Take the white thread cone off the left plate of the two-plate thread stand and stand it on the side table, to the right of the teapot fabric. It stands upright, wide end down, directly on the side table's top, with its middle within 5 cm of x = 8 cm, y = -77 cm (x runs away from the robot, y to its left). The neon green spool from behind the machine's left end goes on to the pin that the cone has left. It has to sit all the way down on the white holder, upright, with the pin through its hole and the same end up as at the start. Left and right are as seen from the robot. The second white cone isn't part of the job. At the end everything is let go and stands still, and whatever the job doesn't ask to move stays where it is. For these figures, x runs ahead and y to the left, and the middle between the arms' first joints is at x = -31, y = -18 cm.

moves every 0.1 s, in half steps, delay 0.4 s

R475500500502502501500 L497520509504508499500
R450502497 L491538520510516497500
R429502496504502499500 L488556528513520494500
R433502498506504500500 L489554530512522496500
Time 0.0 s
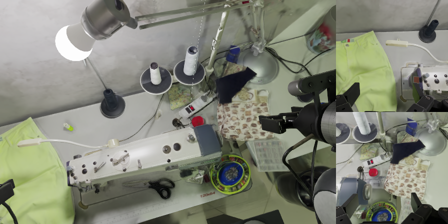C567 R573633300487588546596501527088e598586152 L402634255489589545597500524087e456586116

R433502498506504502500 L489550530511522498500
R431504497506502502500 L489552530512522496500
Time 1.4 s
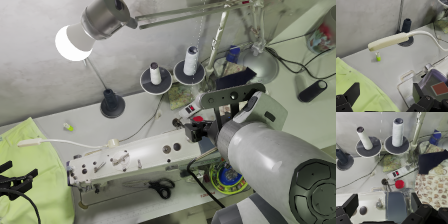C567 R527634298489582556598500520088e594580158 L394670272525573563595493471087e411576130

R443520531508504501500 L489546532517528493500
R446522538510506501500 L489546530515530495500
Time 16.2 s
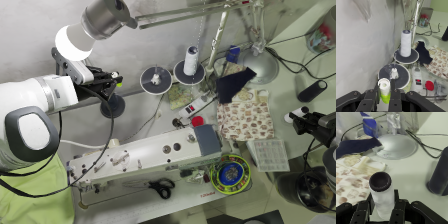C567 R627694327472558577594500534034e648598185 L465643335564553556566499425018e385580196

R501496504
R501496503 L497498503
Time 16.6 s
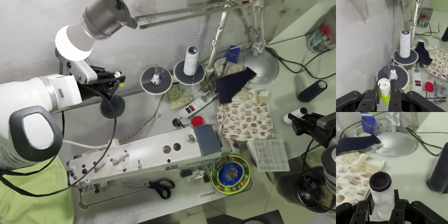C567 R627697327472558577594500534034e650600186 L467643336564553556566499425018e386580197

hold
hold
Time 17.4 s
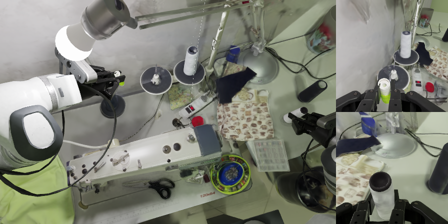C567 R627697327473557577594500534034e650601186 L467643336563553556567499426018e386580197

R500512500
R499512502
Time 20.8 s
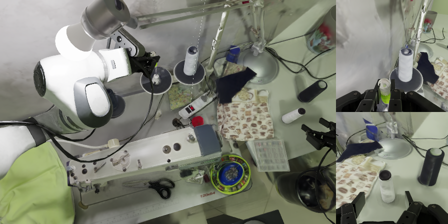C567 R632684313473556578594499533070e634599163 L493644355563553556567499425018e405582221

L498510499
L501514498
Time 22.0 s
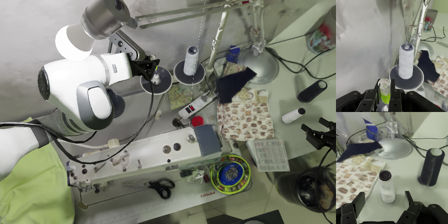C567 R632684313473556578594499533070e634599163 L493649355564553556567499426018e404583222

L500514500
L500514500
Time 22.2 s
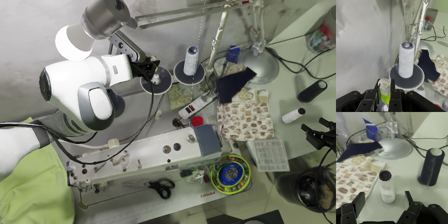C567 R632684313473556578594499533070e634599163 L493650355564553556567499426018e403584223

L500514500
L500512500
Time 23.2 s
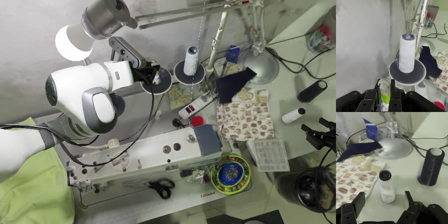C567 R632684313473556578594499533070e634599162 L492657355564553556567499426018e402587226

L499512502
L500514500
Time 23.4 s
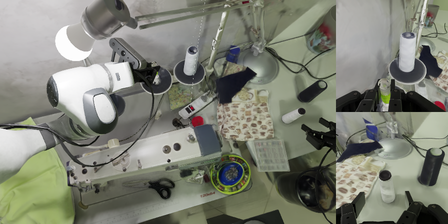C567 R632684313473556578594499533070e634599162 L492658355564553556567499426018e402588226

L500512500
L500514500
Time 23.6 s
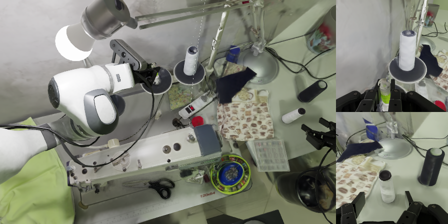C567 R632684313473556578594499533070e634599162 L493659355564553556567499426018e402589227

L498514499
L498516499
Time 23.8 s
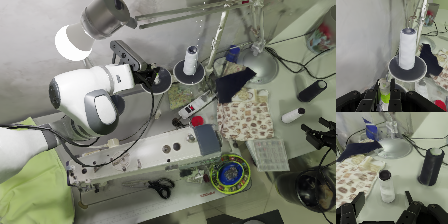C567 R632684313473556578594499533070e634599162 L493660355564553556567499426018e402589227

L499522497
L500500500500500500490
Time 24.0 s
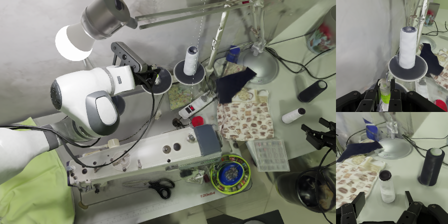C567 R632684313473556578594499533070e634599162 L493662355564553556567499426018e401590228

hold
hold
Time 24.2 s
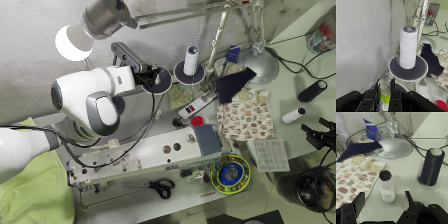C567 R632684313473556578594499533070e634599162 L493662355564552557567499426018e401590228

hold
L500500500500500500526
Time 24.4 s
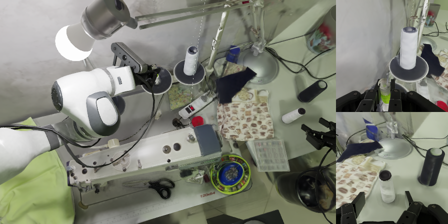C567 R632684313473556578594499533070e634599162 L493662356564552557567499426018e401591228

L498500499500500500526
L498500499500500500525
L500500500500500500517
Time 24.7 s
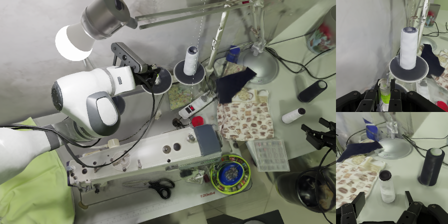C567 R632684313473556578594499533070e634599162 L493662356564552557567499426018e401591228

L500500500500500500507
hold
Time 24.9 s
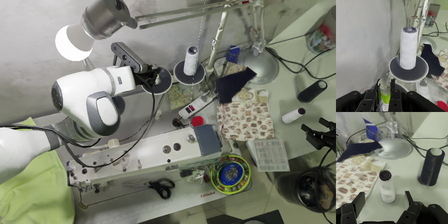C567 R632684313473556578594499533070e634599162 L493662356564552557567499426022e401591228

hold
hold
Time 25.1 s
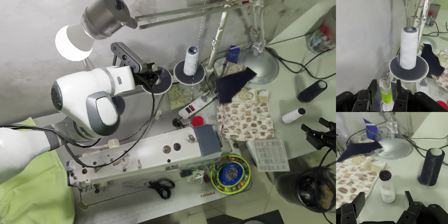C567 R632684313473556578594499533070e634599162 L493662356564552557567499426040e401591228

hold
hold
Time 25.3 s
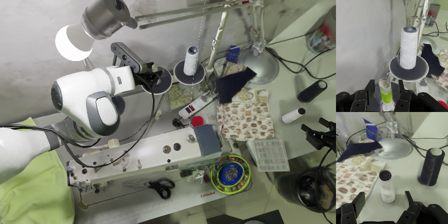C567 R632684313473556578594499533070e634599162 L493662356564552557567499426043e401591228

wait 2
L488488487
L473474474
L458466462
L458466458
L464468462
L468470463
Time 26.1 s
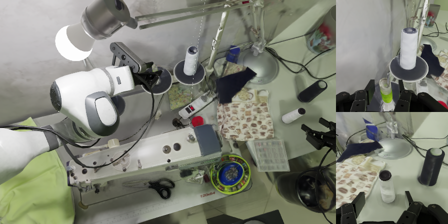C567 R632684313473556578594499533070e634599162 L491660355564552557567499426043e400590226

L482484479
L494496492
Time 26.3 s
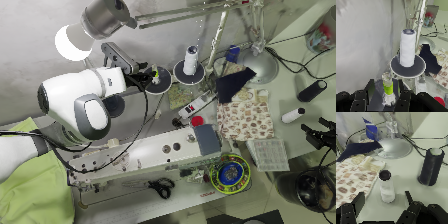C567 R632684313473556578594499533070e634599162 L487657351563552557567500426043e397587221

L506502502
L503500503
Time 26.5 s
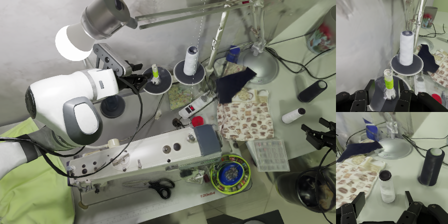C567 R632684313473556578594499533070e634599162 L483653347563552557567499426043e394585216

hold
hold
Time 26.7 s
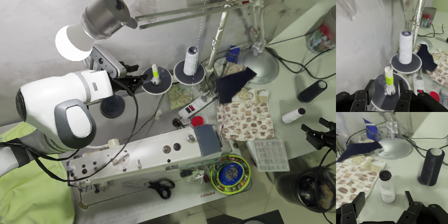C567 R632684313473556578594499533070e634599162 L481652345563552557567499426043e393584214

hold
hold
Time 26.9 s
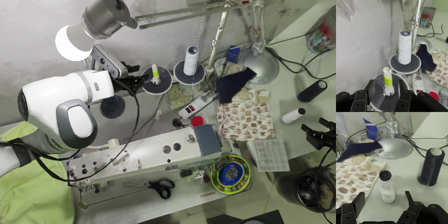C567 R632684313473556578594499533070e634599162 L482652345564552557567499426043e393584214

hold
hold
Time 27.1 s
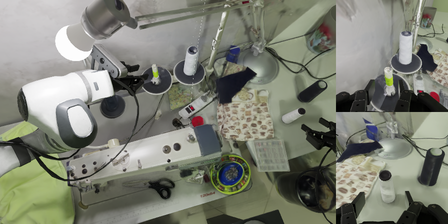C567 R632684313473556578594499533070e634599162 L482652346563552557567499426043e393584214

hold
hold
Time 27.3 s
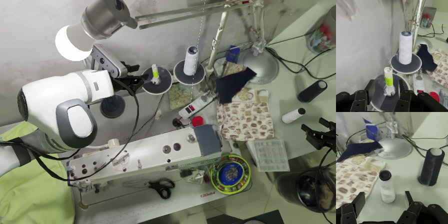C567 R632684313473556578594499533070e634599162 L482652346563552557567499426043e393584214

hold
hold
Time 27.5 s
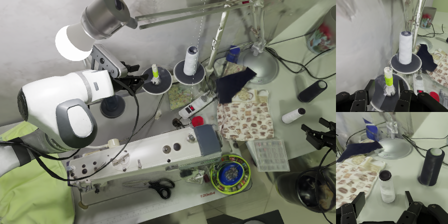C567 R632684313473556578594499533070e634599162 L482652346564552557567499426043e393584214

hold
hold
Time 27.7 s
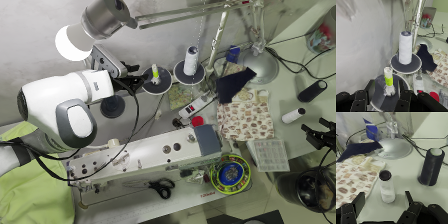C567 R632684313473556578594499533070e634599162 L482652346564552557567499426043e393584214

hold
hold
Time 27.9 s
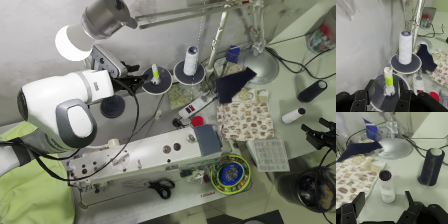C567 R632684313473556578594499533070e634599162 L482652345564552557567499426043e393584214

hold
hold
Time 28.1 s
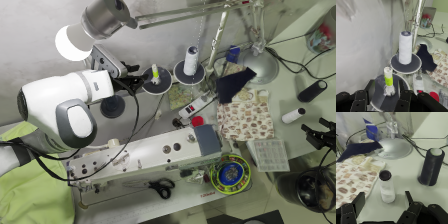C567 R632684313473556578594499533070e634599162 L482652345564552557567499426043e393584214

done
